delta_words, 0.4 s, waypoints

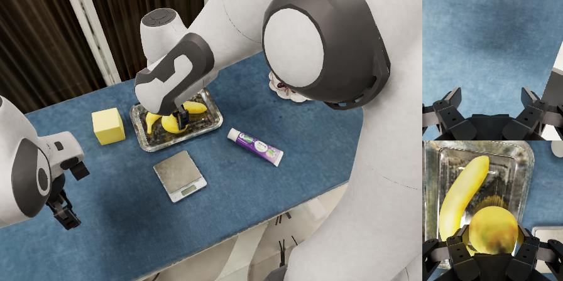R -104 735 530, 0 100 -1, 51 -1 -86, 65. L -314 665 240, 0 100 -5, 60 -4 -80, 85. Camera 802, 0 85 52, 100 0 0

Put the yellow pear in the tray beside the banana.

R left 1 down 9 away 5 ccw 1 close 40 L left 1 tipaway 0
